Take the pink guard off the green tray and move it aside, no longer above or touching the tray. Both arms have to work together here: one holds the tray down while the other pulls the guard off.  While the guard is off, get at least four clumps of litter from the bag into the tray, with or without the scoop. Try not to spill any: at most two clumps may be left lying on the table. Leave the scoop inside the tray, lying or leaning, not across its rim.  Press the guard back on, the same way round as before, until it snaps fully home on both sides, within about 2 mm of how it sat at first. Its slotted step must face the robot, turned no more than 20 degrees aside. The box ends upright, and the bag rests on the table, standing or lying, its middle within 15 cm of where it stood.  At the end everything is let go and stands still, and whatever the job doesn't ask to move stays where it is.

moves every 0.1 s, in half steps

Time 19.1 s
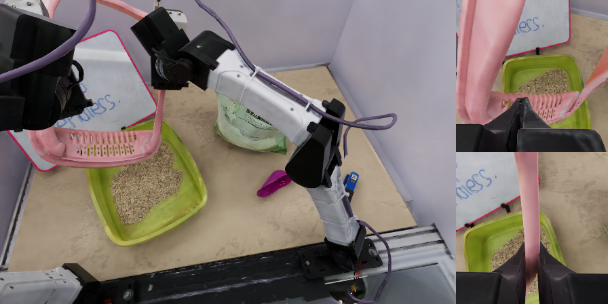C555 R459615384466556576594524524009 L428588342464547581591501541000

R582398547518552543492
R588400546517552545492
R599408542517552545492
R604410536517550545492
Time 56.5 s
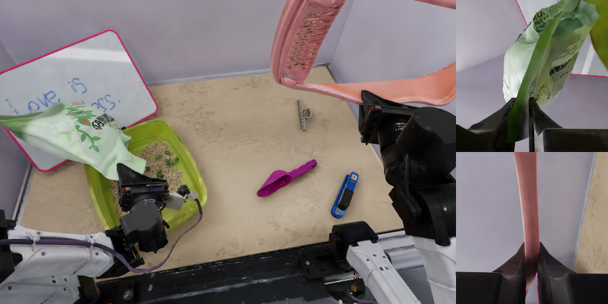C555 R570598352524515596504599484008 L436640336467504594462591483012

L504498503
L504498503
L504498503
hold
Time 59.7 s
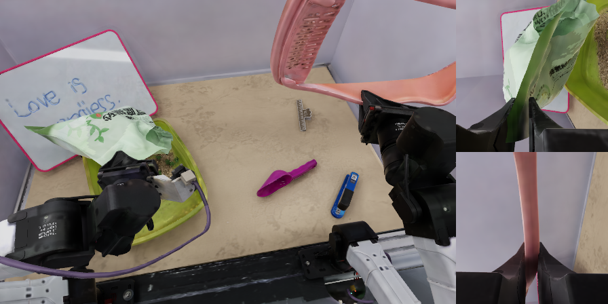C555 R570598352524515596504599484008 L448614328499528596521594473012

L512424530501482458490
L527428537499486455490
L542430541499490451490
L548418544501492443490
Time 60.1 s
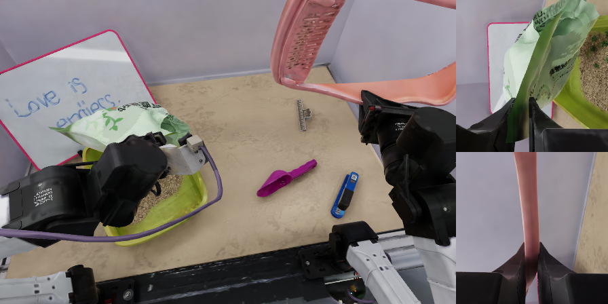C555 R570598352524515596504599484008 L457608333506538592534586462012

L553410551503490440490
L556404557506488436490
L555402561508488434490
L555402563510488433490
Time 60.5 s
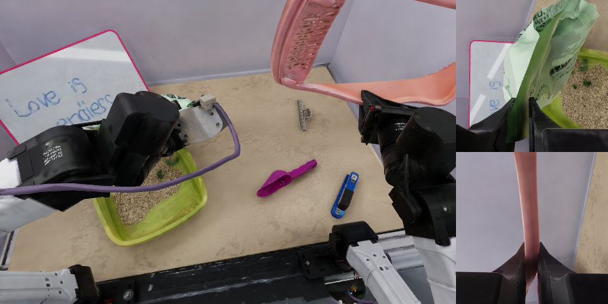C555 R570598352524515596504599484008 L467602339516545588546575453012

L542406553514486435490
L546398556519486432490
L550390558519486428490
L547384560523486429490
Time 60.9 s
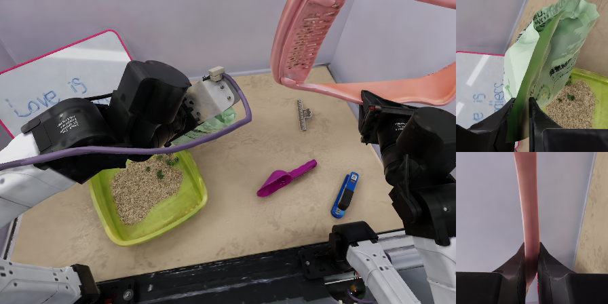C555 R570598352524515596504599484008 L475601345523549584553566447012

L554376567524488423490
L562368570525490419490
L549370560526488423490
L550364556530488424490
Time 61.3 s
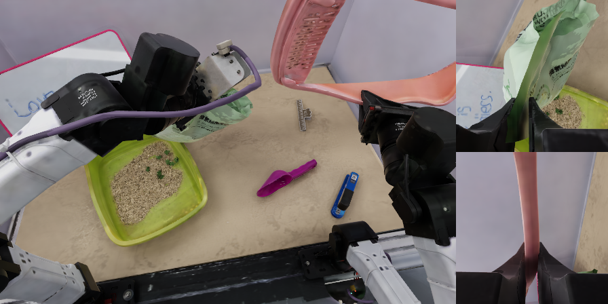C555 R570598352524515596504599484008 L482600351530551581559557442012

L556362559528490421490
L544362555530486424490
L534362552531484428490
L544358555530488424490
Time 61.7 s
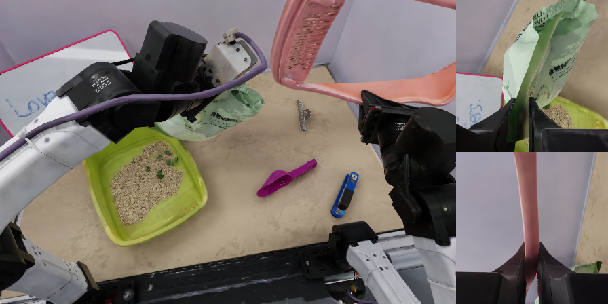C555 R570598352524515596504599484008 L487600354534552578562550439012

L537354550532488426490
L533354548533486428490
L525356536537484433490
L519354531538484435490
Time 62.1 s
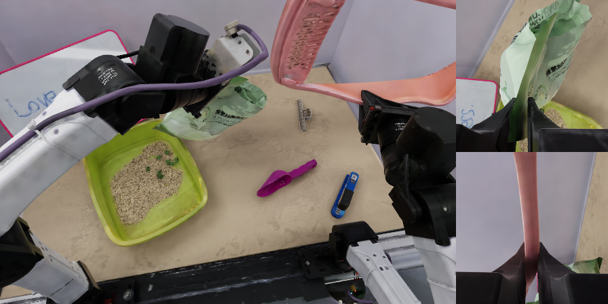C555 R570598352524515596504599484008 L489600356537553576563546438010

L517352533538482437491
L517352533538482437491
L517354533540484437491
L526364540536486439491
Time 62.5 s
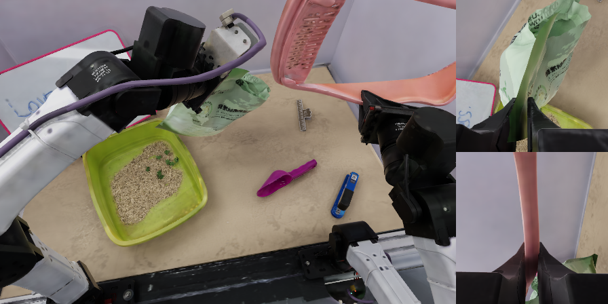C555 R570598352524515596504599484008 L490596357538549578568542440010

L545380560528494436491
L565392577522500435491
L573406576519506440491
L594440583513514445492
